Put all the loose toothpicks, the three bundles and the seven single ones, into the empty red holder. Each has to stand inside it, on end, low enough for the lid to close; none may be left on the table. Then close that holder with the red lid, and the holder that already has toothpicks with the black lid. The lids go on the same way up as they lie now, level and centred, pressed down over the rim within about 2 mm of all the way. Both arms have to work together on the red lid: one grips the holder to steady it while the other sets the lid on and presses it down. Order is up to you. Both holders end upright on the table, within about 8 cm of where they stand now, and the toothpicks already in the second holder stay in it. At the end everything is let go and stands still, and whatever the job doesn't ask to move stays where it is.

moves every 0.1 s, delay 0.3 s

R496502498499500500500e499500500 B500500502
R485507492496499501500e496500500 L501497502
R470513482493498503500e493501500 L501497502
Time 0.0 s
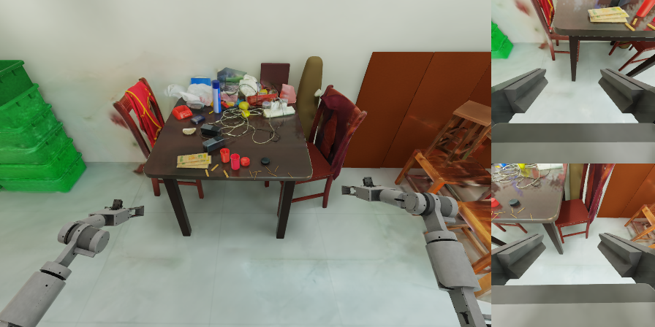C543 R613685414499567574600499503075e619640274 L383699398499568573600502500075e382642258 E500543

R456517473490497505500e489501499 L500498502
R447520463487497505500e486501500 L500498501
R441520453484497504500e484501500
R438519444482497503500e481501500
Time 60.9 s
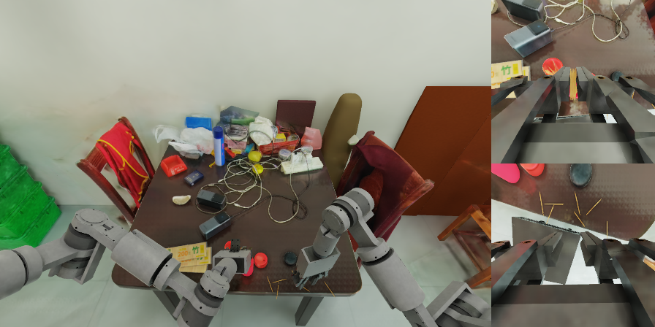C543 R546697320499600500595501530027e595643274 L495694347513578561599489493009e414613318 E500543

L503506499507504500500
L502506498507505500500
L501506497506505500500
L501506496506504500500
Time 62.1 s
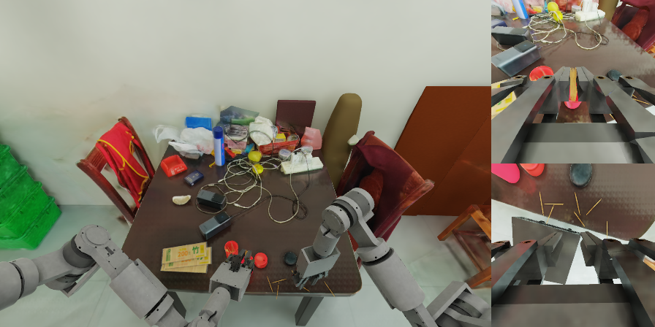C543 R546697320499600500595501530027e595643274 L499699346527558577596494471009e415619311 E500543

L501502497505503500500
L500502498504503500500
L501502498504503500500e495507494
L500502498504503500500e496508492
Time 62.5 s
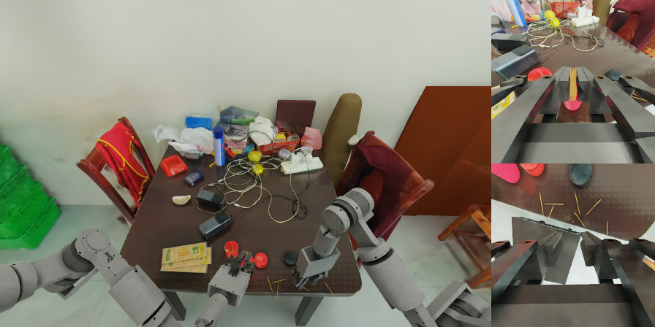C543 R546697320499600500595501530027e595643274 L499700345530552580594496467009e415621309 E500543

L500503497504503499500
L500502499503501500500
L500501499503502500500
L501501498504503500500
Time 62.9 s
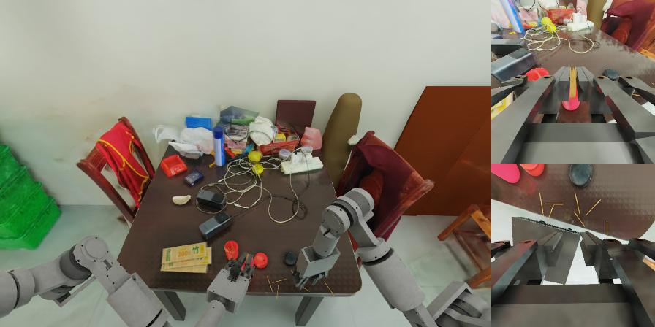C543 R546697320499600500595501530027e595643274 L500701344534547581593498463009e414623306 E500543

L501502498503502500500
L500503498
L500503499
L500503500
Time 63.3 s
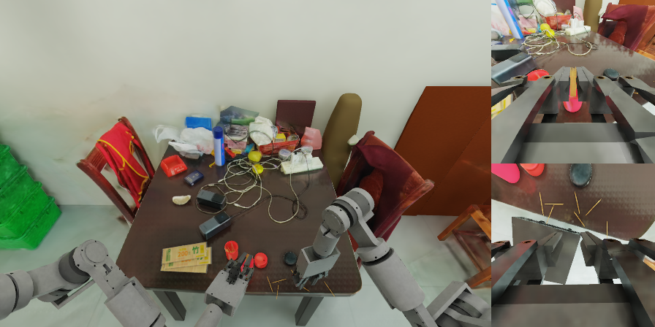C543 R546697320499600500595501530027e595643274 L500702344536543583592500460009e414624305 E500543

L500503500
hold
L500501500
Le496504496
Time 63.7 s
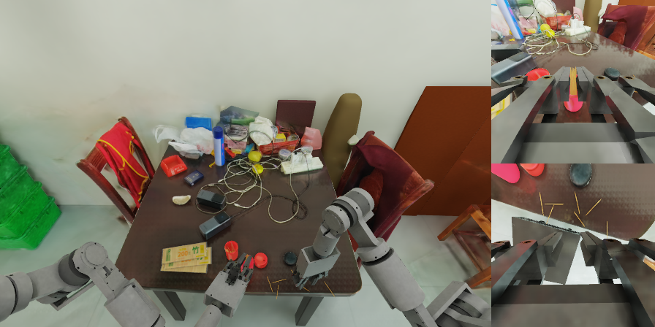C543 R546697320499600500595501530027e595643274 L499703344536542583591500460009e414625304 E500543

L500501499e496504496
hold
hold
hold
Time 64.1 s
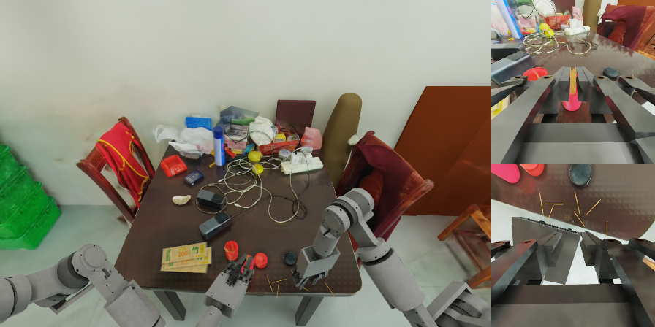C543 R546697320499600500595501530027e595643274 L500703343537542583591500459009e413626303 E500543

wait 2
L500500500501500500512
L500500500500500500512
L500500500500500500509
hold
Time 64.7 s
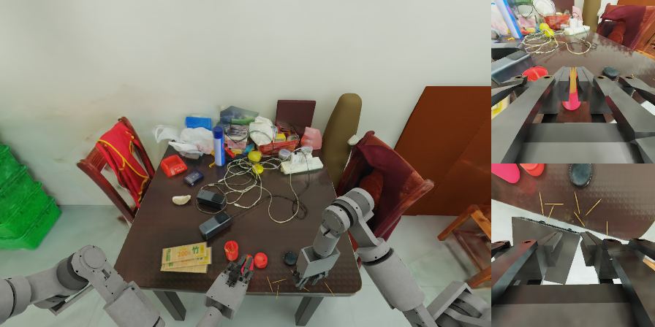C543 R546697320499600500595501530027e595643274 L500704343537542583591500459012e413626303 E500543

hold
hold
hold
L500493500
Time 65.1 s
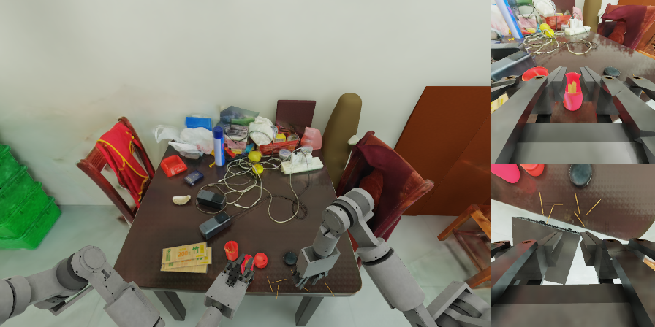C543 R546697320499600500595501530027e595643274 L500704343537542583591500459019e413626303 E500543

L500486500
L499490500
L497496499500501500500
L497498499
L497498500
L498498499500501501500
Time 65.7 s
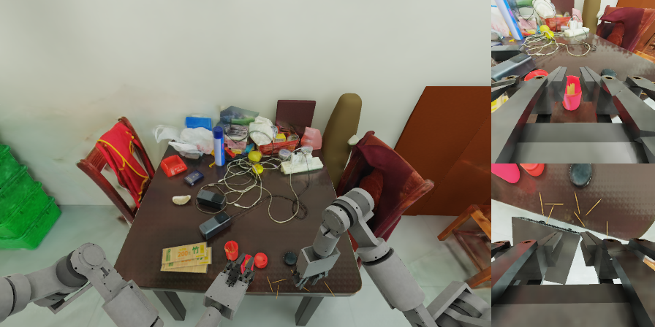C543 R546697320499600500595501530027e595643274 L500700342537543582591499459019e412625304 E500543

L497499499
L497499499
L498498499500501500500
L498498499
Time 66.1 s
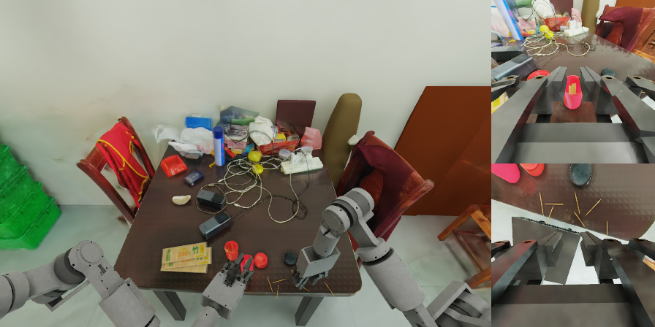C543 R546697320499600500595501530027e595643274 L499700341538543582591500458019e410625305 E500543

L497499500
L497499499
L498498499500501500500
L498498499
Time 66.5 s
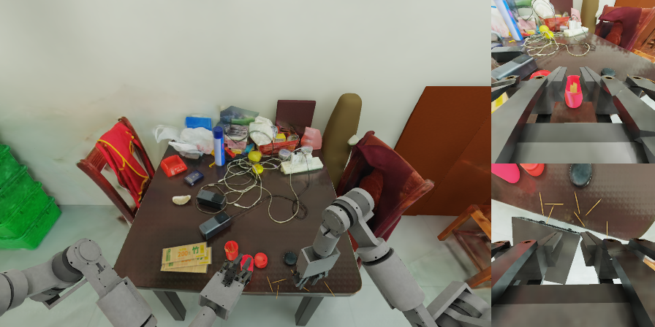C543 R546697320499600500595501530027e595643274 L497699341539543582590500457020e409625306 E500543

L498499499
hold
hold
hold
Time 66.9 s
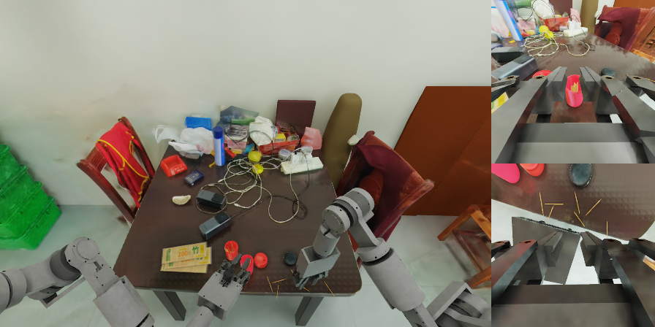C543 R546697320499600500595501530027e595643274 L496698340539543581590500456020e408625307 E500543

hold
L495497498499502500540
L491495495499504500540
L489494495500504500529
L493496497500502500511
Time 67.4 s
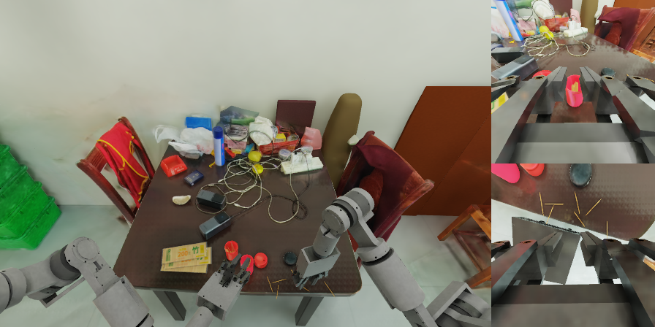C543 R546697320499600500595501530027e595643274 L496698340540543581590500456025e407624307 E500543

L493496498499502500500
L490494495499503500500
L488494495500503500500
L493496497
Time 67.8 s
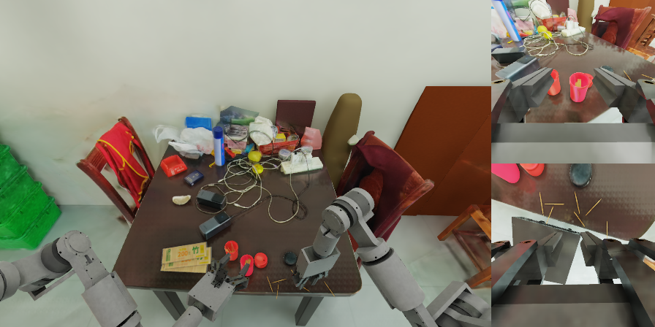C543 R546697320499600500595501530027e595643274 L492696338544544578587499452060e401623310 E500543

L493496497500502500500
L490494495500503500500
L489493495500503501500
L493496497
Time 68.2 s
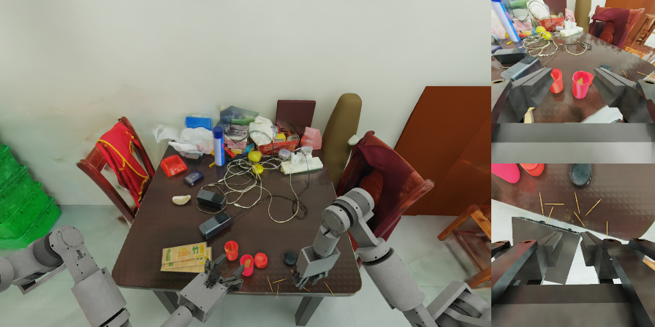C543 R546697320499600500595501530027e595643274 L488694336547544576586499448060e397622313 E500543

L493496497500502500500
L491495495
L491495496500502500500
L492496496499503500500
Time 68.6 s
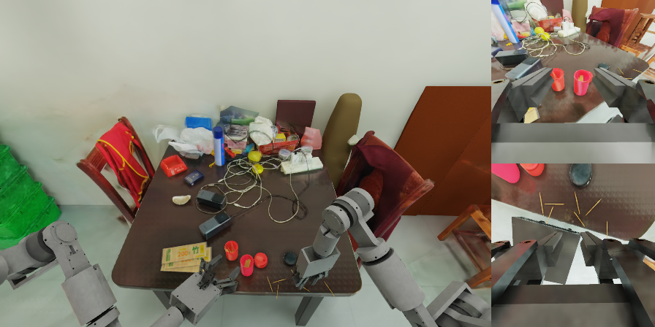C543 R546697320499600500595501530027e595643274 L485691333550545574583499445060e392620315 E500543

L493496497
L493496497500502500500
L494497496
L495497498
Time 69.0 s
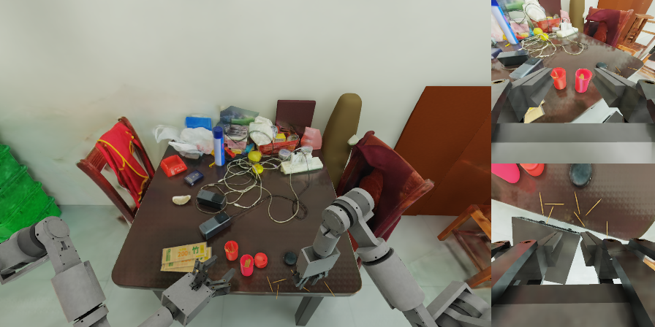C543 R546697320499600500595501530027e595643274 L481690332552545573582499442060e388619316 E500543

L495497498500501500500
L495497498500502500500e488500499
L497498498e489501498
L497499498
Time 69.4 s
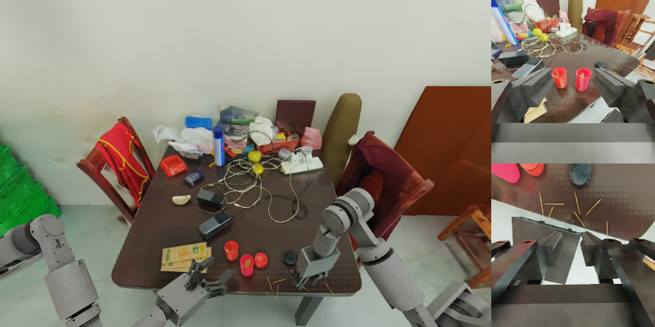C543 R546697320499600500595501530027e595643274 L479688331553545572581499441060e385618317 E500543

L497498499500501500500
L497498499
L497499499
L498499498500501501500
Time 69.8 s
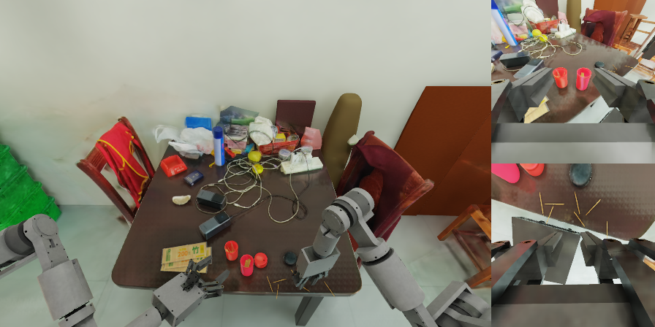C543 R546697320499600500595501530027e595643274 L477687330554545571580499439060e382617317 E500543

L498498498
L498498499e489501497
L497499499500501500500e488501496
L497500498
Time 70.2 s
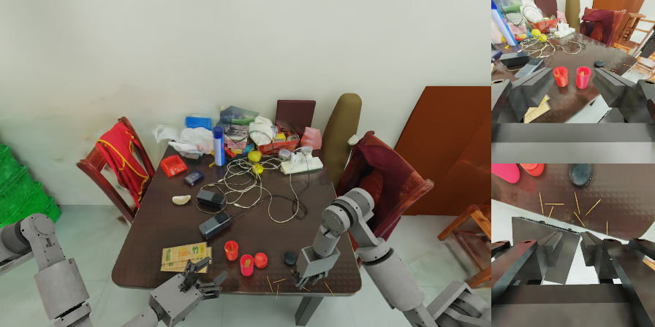C543 R546697320499600500595501530027e595643274 L476687329555546570579500438060e380617317 E500543

L497499499
L498498499500501500500
L498498499
L497498499
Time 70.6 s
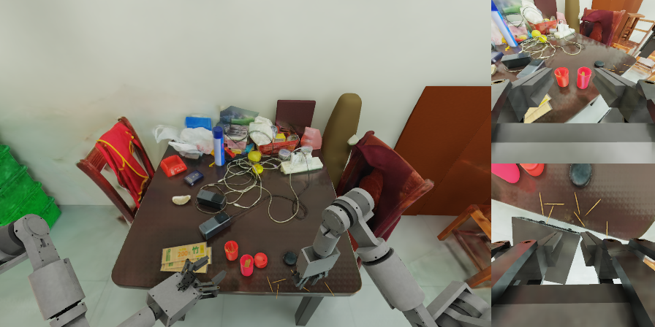C543 R546697320499600500595501530027e595643274 L475686329556545570578500438060e377617317 E500543

L498499499e491501497
Le492501497
hold
hold
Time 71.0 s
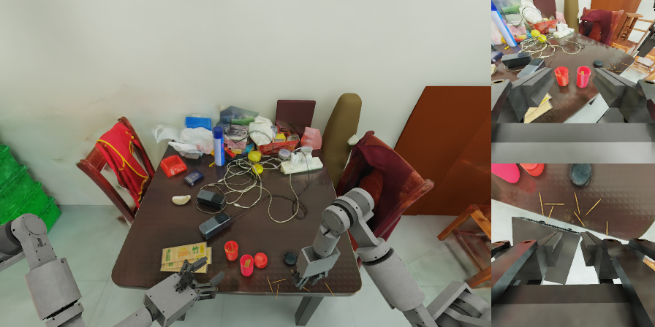C543 R546697320499600500595501530027e595643274 L474685328556546569578500437060e376617317 E500543

hold
R498502502e500500501
R491507507e496498504
R482514513499500501500e490497508
R474520517e485495511
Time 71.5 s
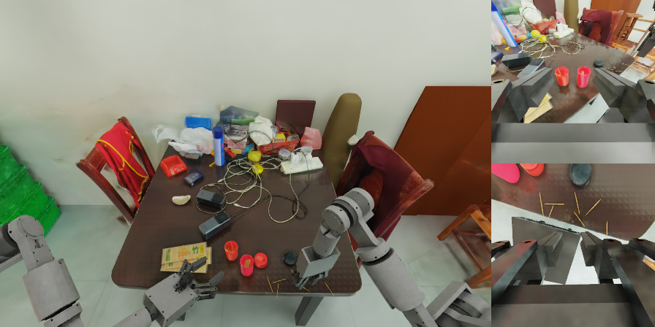C543 R546697320500600500595500530027e594642275 L474685328556546569578500437060e375617316 E500543

R470525519e482493513
R468528520e480492514
R468528519e479491514
R471528516e480490513
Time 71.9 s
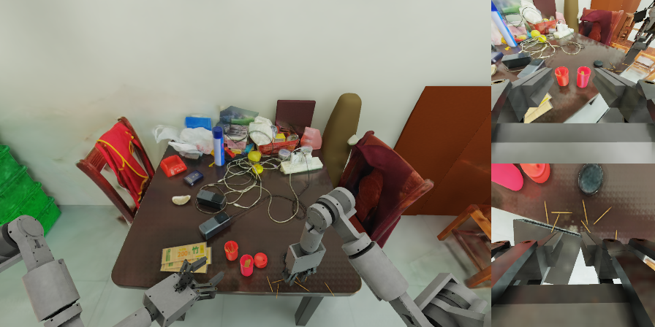C543 R538705326499600499595501530027e590641278 L474685328556546569578500437060e375617316 E500543

R475526512e482490512
R480522509e484491510
R485516507e487493508
R491509504501500499500e492495505
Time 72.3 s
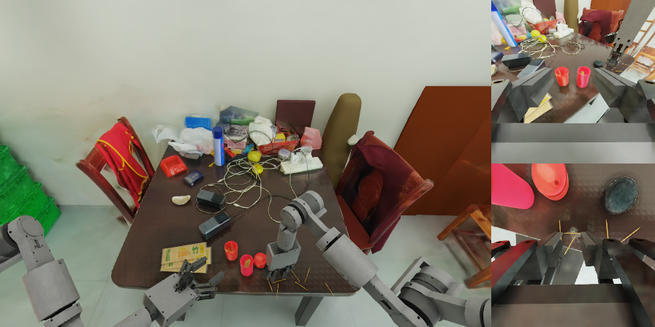C543 R524719333499600499595501530027e581637284 L474685328556546569578500437060e375617316 E500543

R497503502e497498502
hold
hold
hold
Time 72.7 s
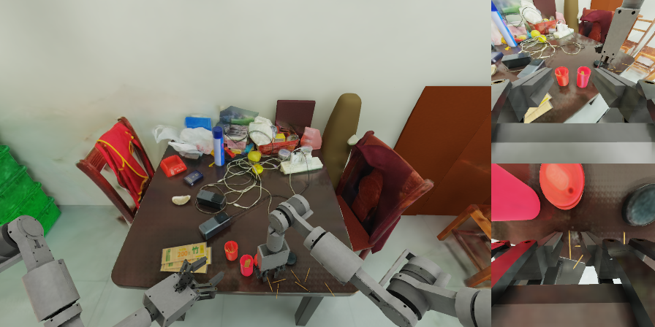C543 R520723335500600500595500530027e577635287 L474685328556546569578500437060e375617316 E500543

hold
R499501500500500500485
R498502500500500500485
R498501500500500500490
R498502501
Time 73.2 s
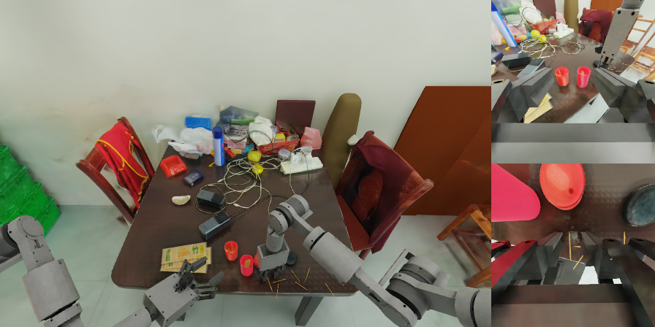C543 R520723335500600500595500530025e577635287 L474685328556546569578500437060e375617316 E500543

R498503501e505498509
Re507499510
hold
R501502501
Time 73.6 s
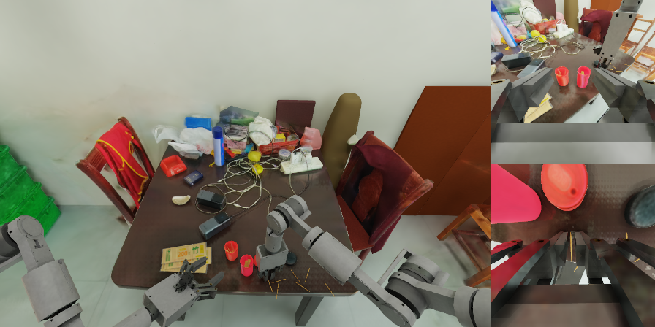C543 R518724335500600500595500530010e576634288 L474685328556546569578500437060e375617316 E500543

R500503500
R500502500
R500502500e505499506
R500502500e505499507
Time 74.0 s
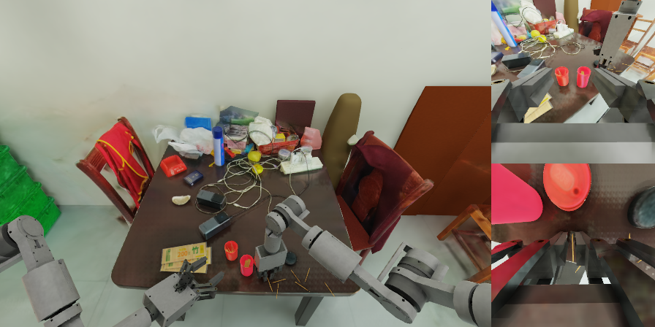C543 R518725335500600500595500530010e578634290 L474685328556546569578500437060e375617316 E500543

R500502501
R500502500
R500502500
R500503500
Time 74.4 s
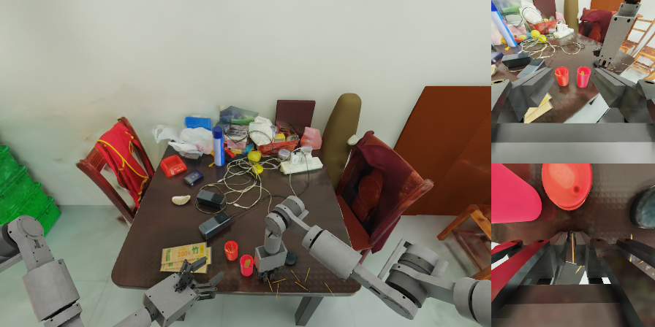C543 R518726335500600500595500530010e579634291 L474685328556546569578500437060e375617316 E500543

R500500500
R500500500
hold
R500500500
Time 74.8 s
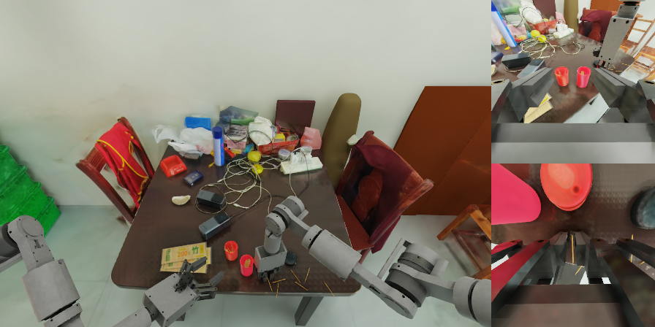C543 R518726335500600500595500530011e579634291 L474685328556546569578500437060e375617316 E500543

R500498500
hold
R500501501
R500502501
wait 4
R500500500500500500494
R500500500500500500494
hold
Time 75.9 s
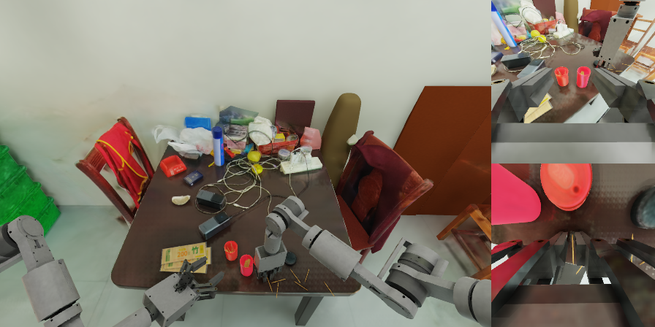C543 R518726335500600500595501530011e579634291 L474685328556546569578500437060e375617316 E500543

R500500501500499500505
R500500500500500500505
hold
hold
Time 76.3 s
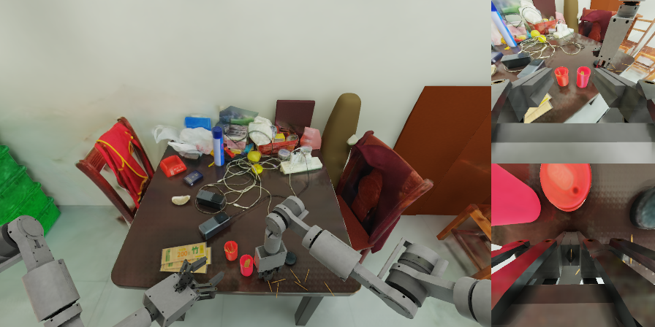C543 R518726335500600500595500530001e579634291 L474685328556546569578500437060e375617316 E500543

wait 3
R498493501
R498486502501499501500
R496485502503499502500
R494484505506500502500
R493485505506499502500
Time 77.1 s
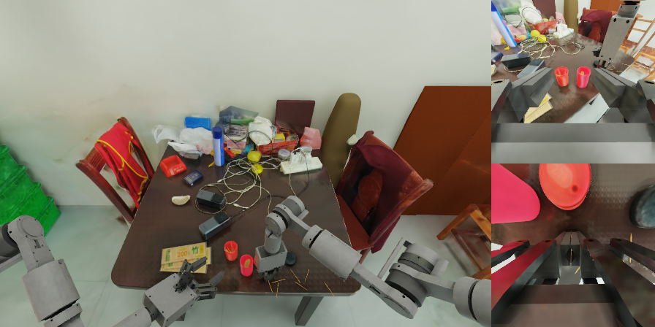C543 R518725336500600500595500530001e579634291 L474685328556546569578500437060e375617316 E500543

R492485505506499502500e509502502
R493485505506499502500e510502504
R493486505506499502500
R493485505507500503500
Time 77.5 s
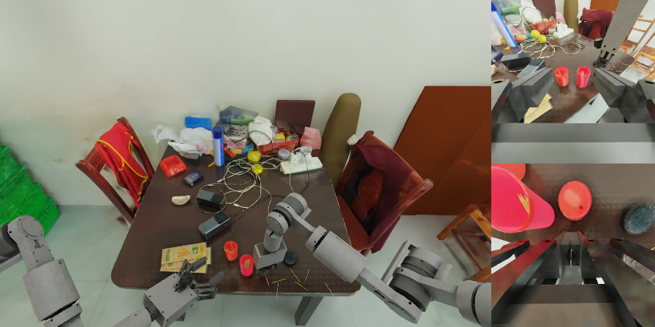C543 R515718337496600508595501531001e581635290 L474685328556546569578500437060e375617316 E500543

R493485504507499503500
R493486505506499502500
R493485505506499502500e505500505
R493485504506499502500e507500505
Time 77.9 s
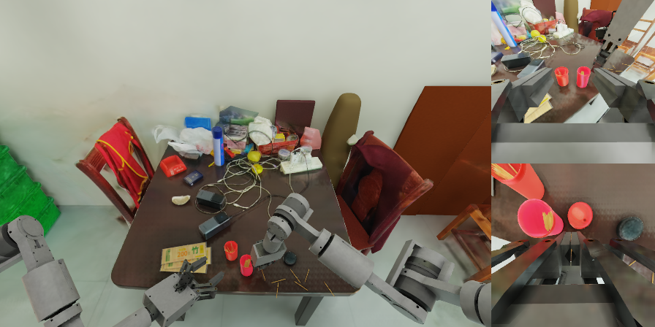C543 R512711340492598518595502533001e584636290 L474685328556546569578500437060e375617316 E500543

R493485505506499502500
R492485505506499503500
R493485505506499503500
R493487505506499502500
